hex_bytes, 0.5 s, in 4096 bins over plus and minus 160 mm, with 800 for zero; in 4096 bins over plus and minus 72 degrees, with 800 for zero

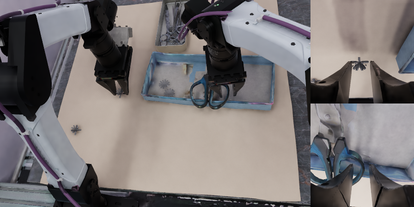R 17 658 415, 1 98 19, 100 -1 -4, 28. L -256 668 465, 1 100 5, 99 0 -15, 28. Camera 703, -20 84 51, 97 23 0

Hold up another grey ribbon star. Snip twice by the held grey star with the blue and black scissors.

8447F072B82183280AACC7AB8078D680C7A4803B18
